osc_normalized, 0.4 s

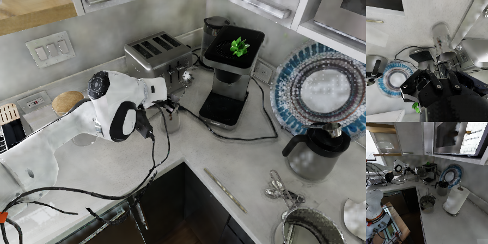R 659 200 211, 69 -25 -68, 42 90 9, 41. Camera 92 -54 802, 62 23 -75, 35 -94 0

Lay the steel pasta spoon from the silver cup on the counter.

[0.041, 0.070, 0.048, 0.059, -0.139, -0.106, 0.05]
